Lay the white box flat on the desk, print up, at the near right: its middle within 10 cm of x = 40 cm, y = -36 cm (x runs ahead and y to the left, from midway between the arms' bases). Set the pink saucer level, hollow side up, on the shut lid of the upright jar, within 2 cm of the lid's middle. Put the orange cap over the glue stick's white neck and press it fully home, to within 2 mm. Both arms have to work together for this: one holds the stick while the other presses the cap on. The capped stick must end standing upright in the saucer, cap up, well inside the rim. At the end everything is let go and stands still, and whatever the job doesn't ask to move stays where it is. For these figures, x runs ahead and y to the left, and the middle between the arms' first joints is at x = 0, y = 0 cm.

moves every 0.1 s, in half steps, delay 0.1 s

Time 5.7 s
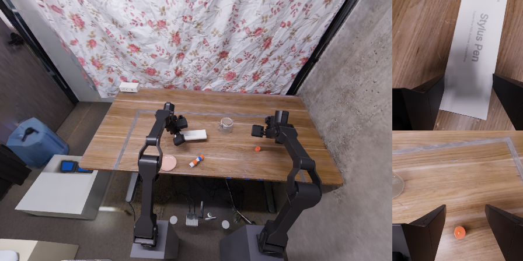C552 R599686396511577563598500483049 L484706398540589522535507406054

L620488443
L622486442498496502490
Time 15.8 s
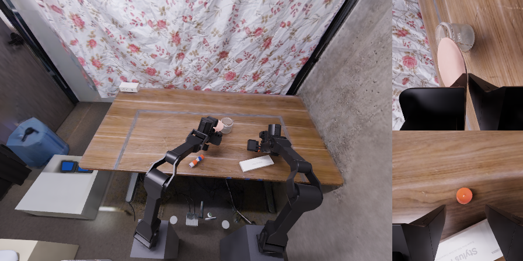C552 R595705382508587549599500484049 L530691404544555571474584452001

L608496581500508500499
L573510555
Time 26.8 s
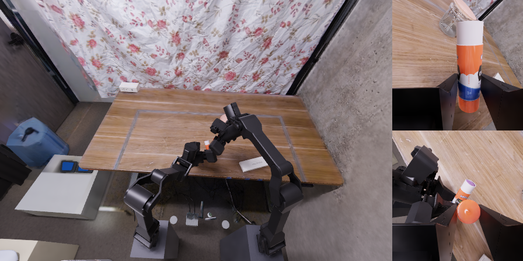C552 R522669366459587527554500584022 L524695367568531567570444455023

L516486499567520517490
L516486499569516517490
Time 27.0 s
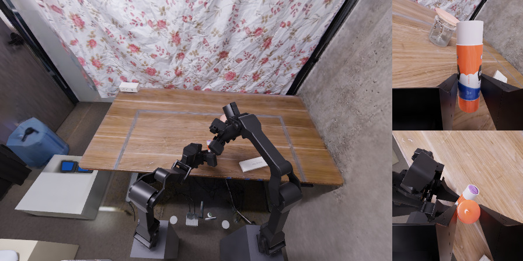C552 R522669366459587527554500584022 L525695367571522567569457442023

L514486499569512517490
L512488499567508515490
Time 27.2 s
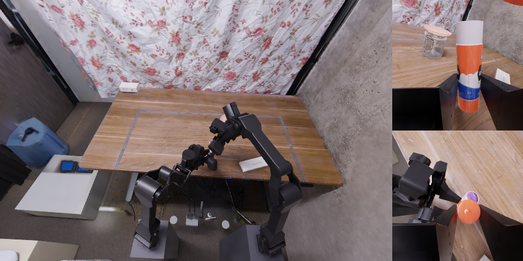C552 R522669366459587527554500584022 L527693368573510568568476430023

L510490500549504512490
L506496500532502509490
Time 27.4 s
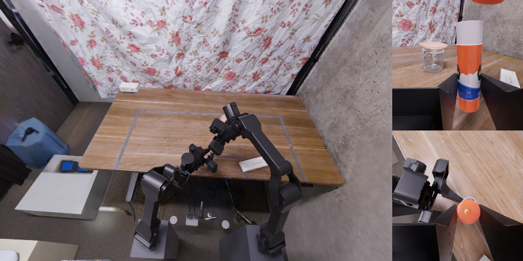C552 R522669366459587527554500584022 L528692368574500567567494426023

L504498500514500503490
hold
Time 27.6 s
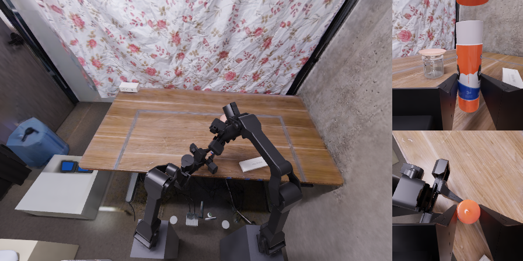C552 R522669366459587527554500584022 L528692368574497567567500426023

hold
hold
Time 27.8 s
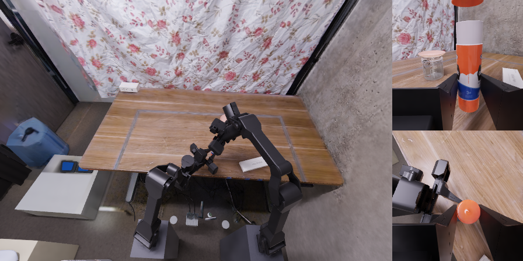C552 R522669366459587527554500584022 L529692368575497567567499425023

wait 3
R500506500
R502510500
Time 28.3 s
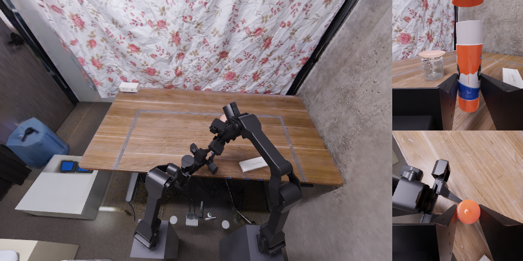C552 R522670366459587526554500584022 L529692368575497567567499425023

R502518498
R504524498
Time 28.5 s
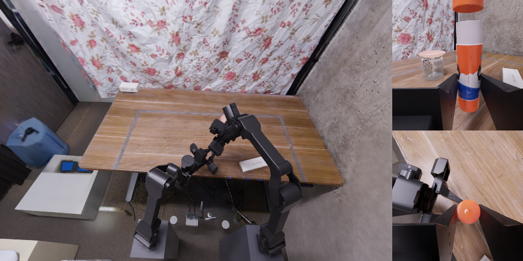C552 R523671365459587526554500584022 L529692368574497567567499425023

R502530498
R500528500
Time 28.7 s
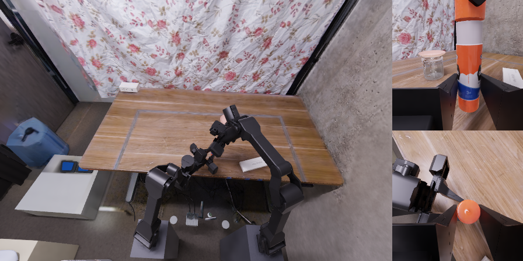C552 R523675366459587527554500584022 L529692368574497567567499425023

R500526500
R498526498
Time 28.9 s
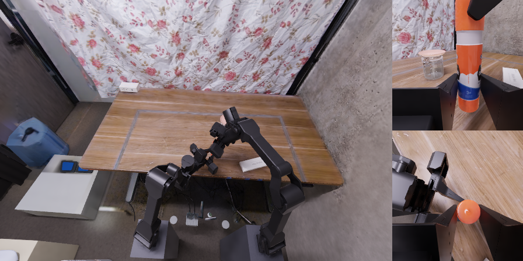C552 R523677366458587527554499584022 L528693368574498567567499426023

R498526498
R500530500 L500494500
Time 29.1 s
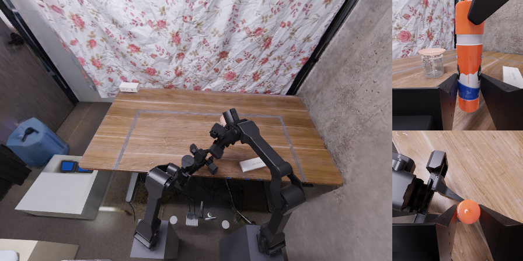C552 R523678366458586528554499584022 L528694368574499567567499426023

R500530498 L500494500
R502534498 L500494500
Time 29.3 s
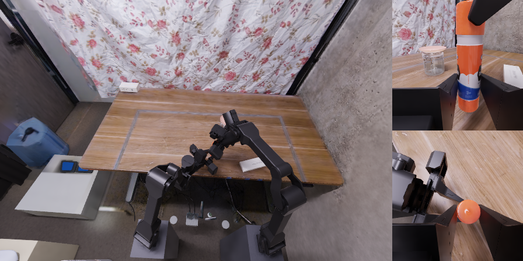C552 R522679366457586529554499584022 L528695368574501567567498426023

R502538498 L502494500
R502536496 L502492500
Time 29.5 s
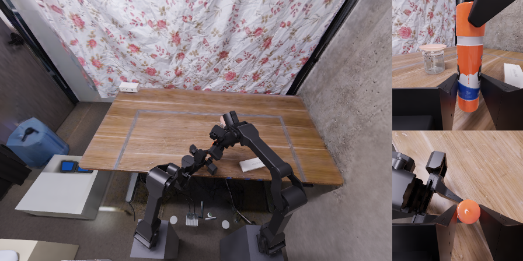C552 R522680366456585529553498585022 L528696368574502568568498426023

R502534496 L502490500
R502530496 L502490500
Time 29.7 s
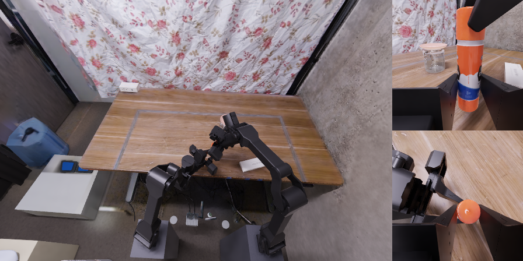C552 R522681366455584530553498585022 L528696368573502568568498427023

R504526496 L500494500
R504524496 L502494500
